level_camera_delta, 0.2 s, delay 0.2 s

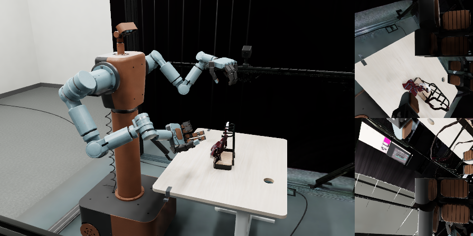R 104 566 1281, 87 -32 -36, -37 3 -93, 115, tips -77 -52 121, -111 -182 109, -87 -194 105, -14 -82 62, 5 -92 54. L 273 379 1663, 0 100 1, 83 0 -55, 77, tips -76 68 113, -90 155 115, -66 168 113, -12 82 60, 8 92 52. Camera 766, 0 34 94, 100 0 0

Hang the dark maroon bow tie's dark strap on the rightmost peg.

R494492493500500499503t500500500i500501500m500500500r500500500 L500500500500500500503t500500500i500500500m500500500r500500500l500500501
